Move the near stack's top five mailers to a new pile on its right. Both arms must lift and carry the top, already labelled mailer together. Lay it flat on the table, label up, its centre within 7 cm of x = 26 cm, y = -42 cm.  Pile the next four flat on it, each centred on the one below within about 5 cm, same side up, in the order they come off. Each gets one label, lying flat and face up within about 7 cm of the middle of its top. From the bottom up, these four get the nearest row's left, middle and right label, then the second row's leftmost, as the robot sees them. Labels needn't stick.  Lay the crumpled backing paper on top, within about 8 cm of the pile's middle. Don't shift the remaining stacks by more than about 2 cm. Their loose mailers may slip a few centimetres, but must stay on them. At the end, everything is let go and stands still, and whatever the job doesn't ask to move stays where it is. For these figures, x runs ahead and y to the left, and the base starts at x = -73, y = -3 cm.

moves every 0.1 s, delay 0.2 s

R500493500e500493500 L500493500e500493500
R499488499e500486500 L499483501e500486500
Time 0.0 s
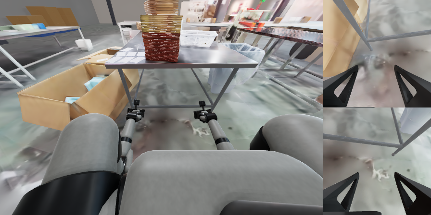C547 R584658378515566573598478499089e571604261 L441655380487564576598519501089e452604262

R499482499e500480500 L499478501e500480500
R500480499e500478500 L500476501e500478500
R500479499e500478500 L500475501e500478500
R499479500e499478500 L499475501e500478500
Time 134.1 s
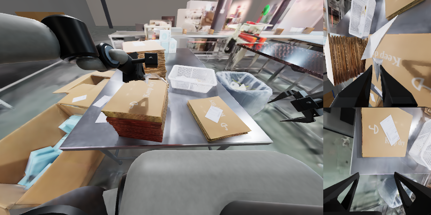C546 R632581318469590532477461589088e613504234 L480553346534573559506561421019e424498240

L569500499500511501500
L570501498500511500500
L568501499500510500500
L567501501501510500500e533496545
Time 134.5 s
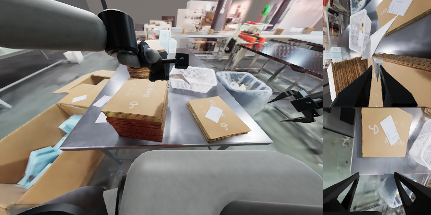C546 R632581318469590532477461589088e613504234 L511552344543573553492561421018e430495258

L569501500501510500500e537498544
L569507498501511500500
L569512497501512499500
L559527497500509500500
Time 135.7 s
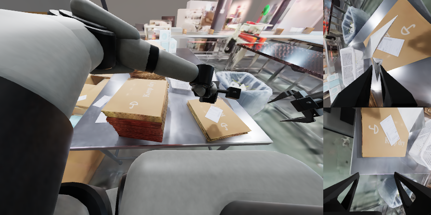C546 R632581318469590532477461589088e613504234 L568580342556573539472561426018e466511299

L513536498
L511525499
L508518500
L505508501
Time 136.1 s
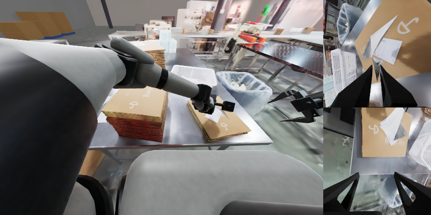C546 R632581318469590532477461589088e613504234 L573600341555574539472561426018e473523304

L503502502
L502498502
L501498502
L501498502
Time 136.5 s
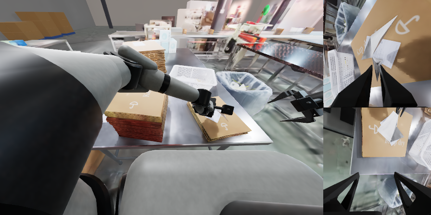C546 R632581318469590532477461589088e613504234 L574604340555574539472561426018e475527305

L501498502
L501499502
L501499502
hold
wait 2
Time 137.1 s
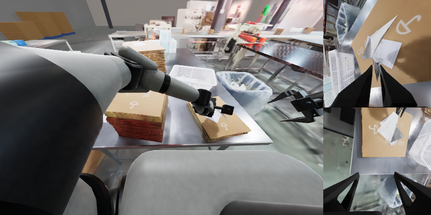C546 R632581318469590532477461589088e613504234 L574604341555573540472561426018e475527305

L500499500500500499540
L500499500500500500540
L500499500500500500534
L500499500500500500514
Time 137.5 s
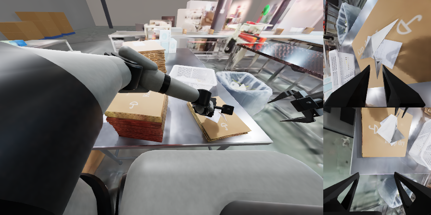C546 R632581318469590532477461589088e613504234 L574604341556573540472562426040e475527305

L500499500500500500505
hold
hold
hold
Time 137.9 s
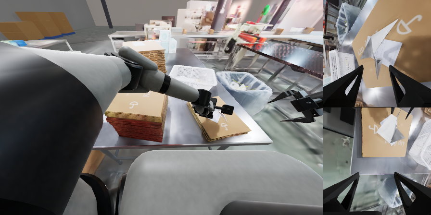C546 R632581318469590532477461589088e613504234 L574604341556573540472562426064e475527305

L495493496
L490487493
L483476489
L478468490
L480461492
L483460494
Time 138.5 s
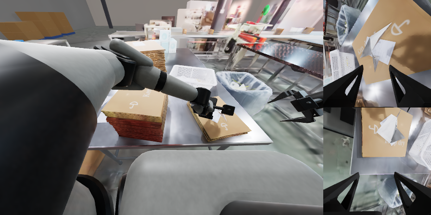C546 R632581318469590532477461589088e613504234 L571600337556573539471561426064e472524304

L486465497
L489470497
L492479498
L494484497
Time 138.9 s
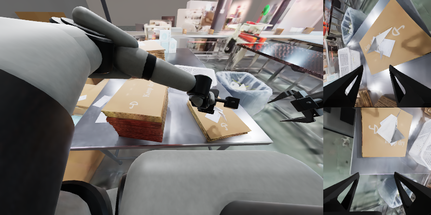C546 R632581318469590532477461589088e613504234 L566586334557572540472562427064e464513299

L496492498
L498496499
hold
hold
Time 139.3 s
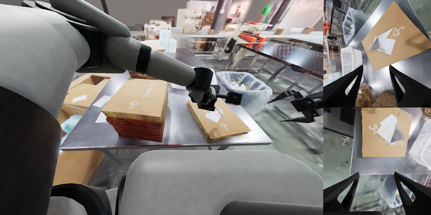C546 R632581318469590532477461589088e613504234 L563579333556572540472562427064e461509297

hold
hold
hold
hold
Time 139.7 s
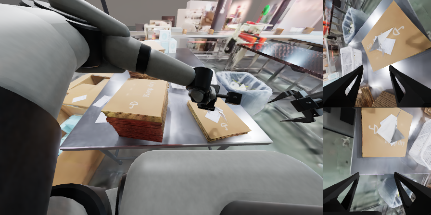C546 R632581318469590532477461589088e613504234 L563579333556573540472562427064e461509297

hold
hold
hold
hold
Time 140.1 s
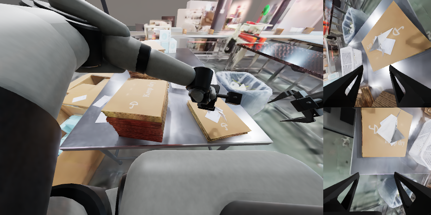C546 R632581318469590532477461589088e613504234 L563579333556573540472562426064e461509297

hold
hold
hold
hold
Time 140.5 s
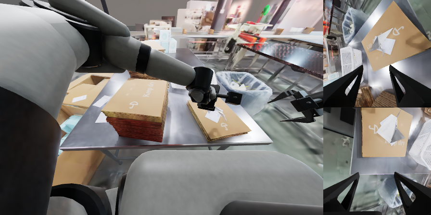C546 R632581318469590532477461589088e613504234 L563579333556573540472562426064e461509297

hold
hold
hold
hold
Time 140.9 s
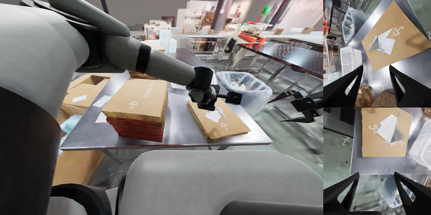C546 R632581318469590532477461589088e613504234 L563579333556573540472562426064e461509297

done
